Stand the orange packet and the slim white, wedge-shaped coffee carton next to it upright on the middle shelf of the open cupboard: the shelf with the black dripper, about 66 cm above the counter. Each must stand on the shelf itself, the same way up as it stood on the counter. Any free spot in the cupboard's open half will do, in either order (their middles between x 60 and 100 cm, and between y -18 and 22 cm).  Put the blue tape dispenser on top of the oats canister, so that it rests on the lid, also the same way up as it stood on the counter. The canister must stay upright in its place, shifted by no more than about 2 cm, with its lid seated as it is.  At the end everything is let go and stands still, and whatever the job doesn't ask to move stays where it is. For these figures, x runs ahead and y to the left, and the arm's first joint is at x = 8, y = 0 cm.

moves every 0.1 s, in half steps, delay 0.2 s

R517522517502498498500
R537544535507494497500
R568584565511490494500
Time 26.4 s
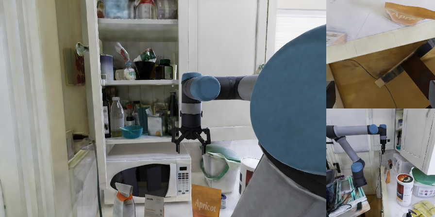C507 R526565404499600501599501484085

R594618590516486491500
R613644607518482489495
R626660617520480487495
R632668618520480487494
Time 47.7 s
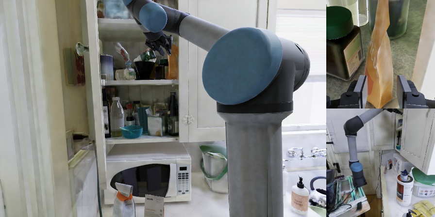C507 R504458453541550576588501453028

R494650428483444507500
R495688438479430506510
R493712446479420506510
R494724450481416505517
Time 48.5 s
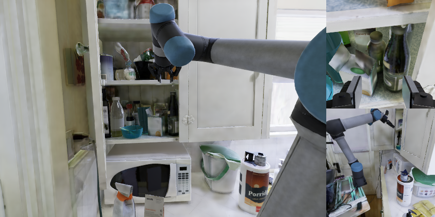C507 R503494436501562578600501498041

R497732449498416502505
R497732447500418502500
R498732445502420502500
R498730445503420505500
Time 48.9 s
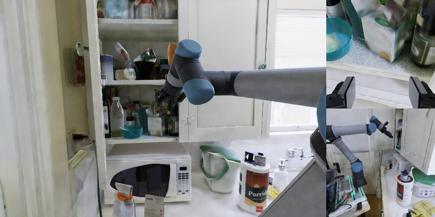C507 R503519431477564573596502528050

R498730443505422507500
R498728443505422507500
R498728443506424509500
R498726443506424509500
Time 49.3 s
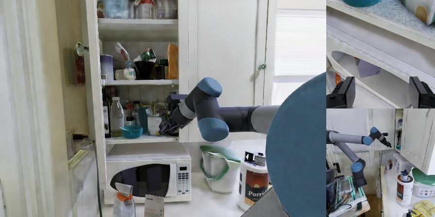C507 R503551423451564559579503562050

R498726443504426511500
R499714445504430511500
R499702447502434511500
R500666455502446511500
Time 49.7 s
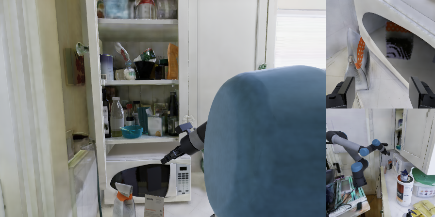C507 R502578417433562541555504584050

R499634461501458508500
R499588473501472506500
R499554482499482504500
R500530490500490502500
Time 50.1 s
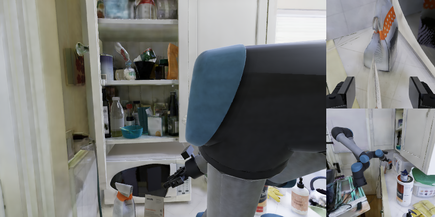C507 R503599411423559525533505594050

R499516494
R500508498
R500504498
hold
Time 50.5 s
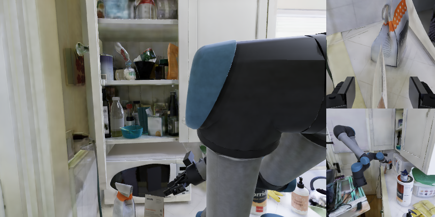C507 R502604410421558520528504596050

hold
hold
hold
hold
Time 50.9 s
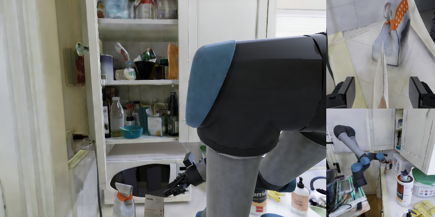C507 R503605409421558520527505596050

hold
R487522504
R475546506
R460574507
R450596506
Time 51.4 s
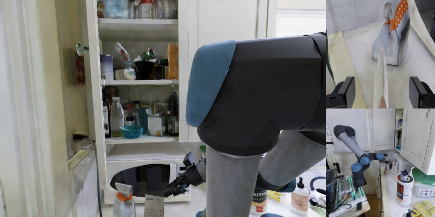C507 R502605410421558520528505596050

R442610506
R438620503
R447608501
R456596498
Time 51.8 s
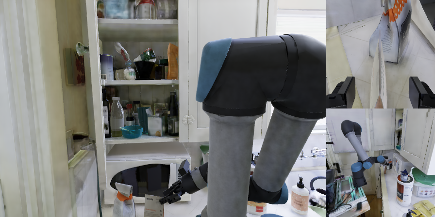C507 R497616412421558520528505596050

R466568496500500500460
R476546496500500500460
R484526497500500500460
R490514498
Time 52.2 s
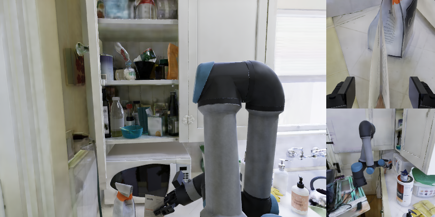C507 R492627412421557520528505596050

R494508499500500500463
R498504500500500500477
R498502500500500500488
R500500500500500500487
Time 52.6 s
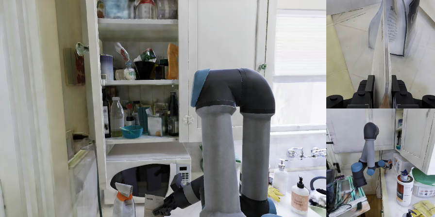C507 R490629412420557520528505596012

R500500500500500500487
hold
R500468500
R498436502500504500490
R495380507500514498490
R492334513502522498490
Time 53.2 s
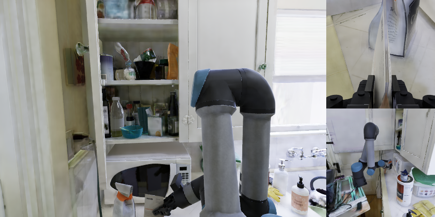C507 R490628412420557520528505596013

R488298522502538498490
R483276527504550499490
R482264531504562499490
R482256533504568499490
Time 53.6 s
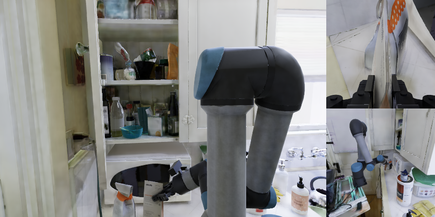C507 R490611414423558527536505593013

R484252532504572501490
R489248530504572501490
R491246527504572501490
R496244526504572501490
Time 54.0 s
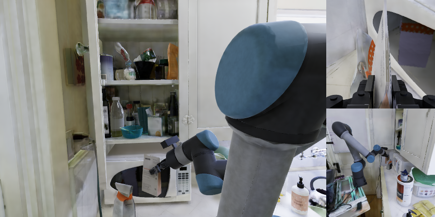C507 R488584418434559547560503580013

R500244524502572500490
R504244523502572500490
R506246525502570500490
R508246526504570499490
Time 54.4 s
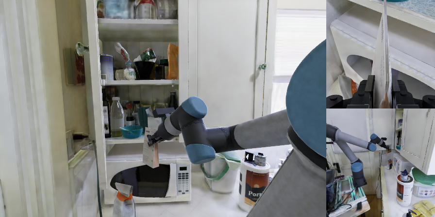C507 R487555423451559565581502559013

R509248530504570499490
R509250532504570499490
R511252532502570498490
R510252534502570498490
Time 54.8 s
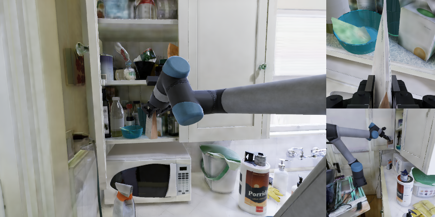C507 R488525426473559576594501533013

R510252534502570498490
R510252536502570498490
R510264534502566498490
R510276534504564499490
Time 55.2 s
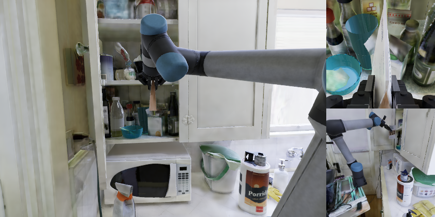C507 R489496431496559581600500504012

R507316528504552499490
R506352521502542498490
R504402513502528498490
R503442507502516500490
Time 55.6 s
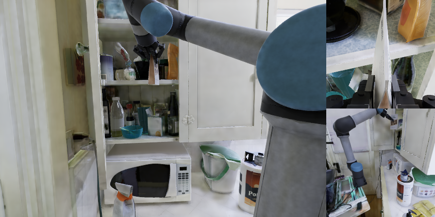C507 R490469435518558579597500478012

R502470502502508500490
R500486502
R498492500
R498496500
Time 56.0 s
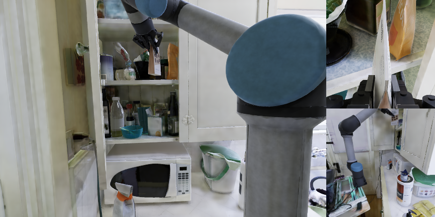C507 R491460437525558578595500469012

hold
hold
hold
hold
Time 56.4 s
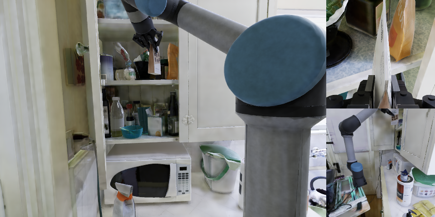C507 R491459437526557578595500469012

hold
R500504535
R500506569
R506510615
R514514651
R528516663
R540516667
R539520639
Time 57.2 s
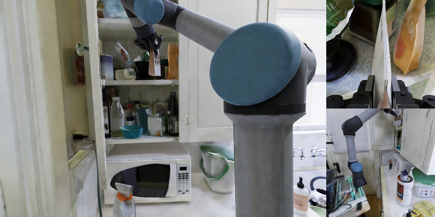C507 R491460446526557578595500469012

R534524609
R524520573
R517514544
R510512524498502500517
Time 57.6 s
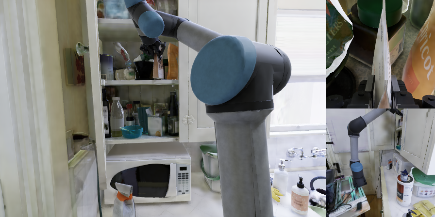C507 R495463465526557578595500469012

R506510513498502500517
R503508509498500500517
R503506505500500500517
R503502505500500500511
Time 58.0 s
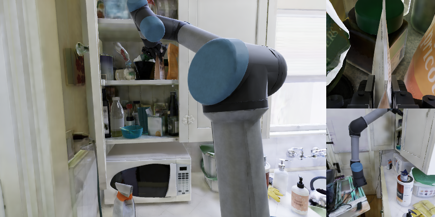C507 R496464469526557578595500468016

R504502503
hold
hold
hold
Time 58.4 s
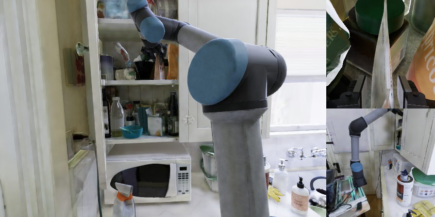C507 R496464469526557578595500468029

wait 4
R492496476
R484494454
R473494422
R465492398
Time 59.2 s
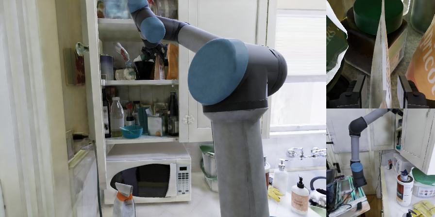C507 R496464469526557578595500468030

R468494372500500500525
R471494351500500500525
R482496361500500500530
R489498376500500500530
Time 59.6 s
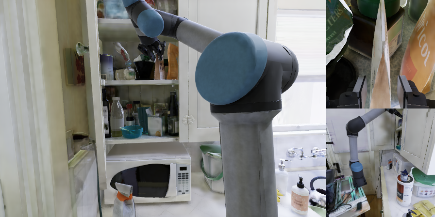C507 R493463458526557578595500468030

R495498414500500498518
R498500445500500498506
R499500469
R498502486
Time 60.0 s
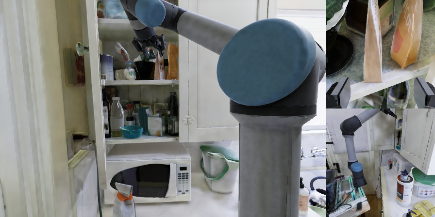C507 R491463444526557578595500468059

R499502492
R499502496
hold
hold
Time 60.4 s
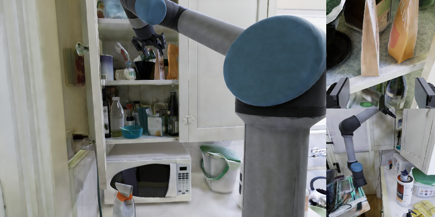C507 R491463440526557578595500468060

hold
hold
hold
hold
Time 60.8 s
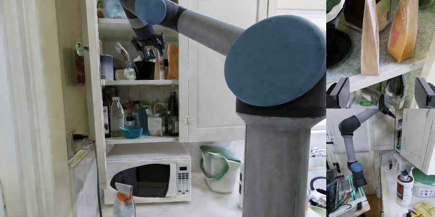C507 R491463440526557578595500468060

hold
hold
hold
hold
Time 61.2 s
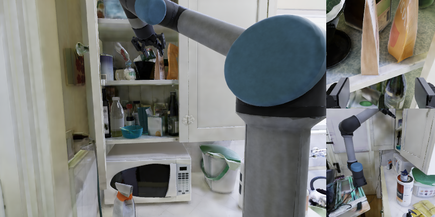C507 R491463440526557578595500468060

hold
hold
hold
hold
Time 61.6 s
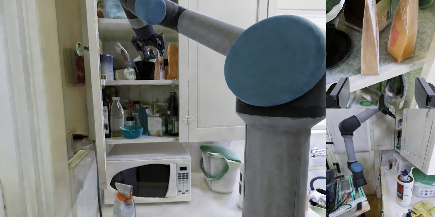C507 R491463440526557578595500468060

done
